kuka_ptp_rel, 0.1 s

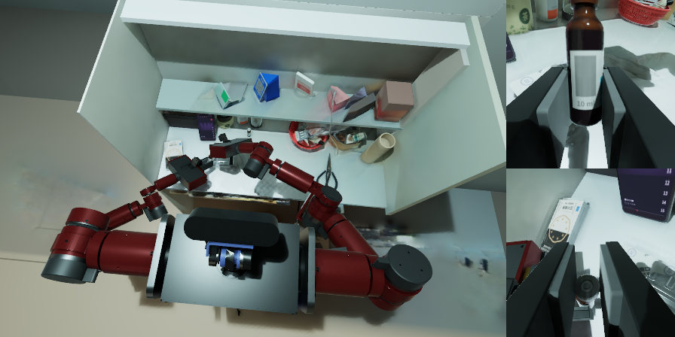R joints 155 -119 18 42 59 -41 -145, 452 148 140, 25 74 -63, 57 -64 -52, 13. L joints -78 -65 144 -118 20 25 -40, 407 178 75, 63 -67 -39, -65 -73 21, 17. Camera -30 -34 1184, 36 2 -93, 9 -100 2

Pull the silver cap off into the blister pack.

R: PTP_REL {A1 -0.69, A2 0.69, A3 -0.85, A4 0.64, A5 -1.39, A6 0.69, A7 -0.37}
R: GRIP(9.1)
L: GRIP(13.2)
